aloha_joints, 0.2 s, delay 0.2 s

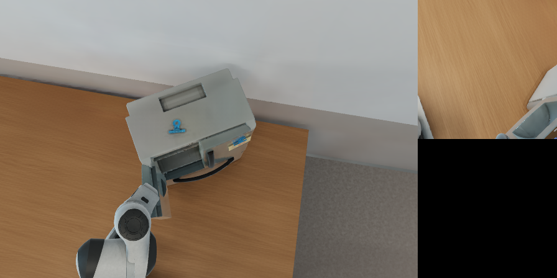R joints 41 -57 -35 -123 -17 82 -9, 312 -92 572, 8 24 -97, 92 -39 -2, 0. Camera 317 -326 1740, 22 4 -97, 20 -98 0
[0.708, -0.992, -0.616, -2.149, -0.296, 1.425, -0.152, 0.00]

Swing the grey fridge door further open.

[0.714, -0.971, -0.726, -2.082, -0.372, 1.476, -0.220, 0.00]
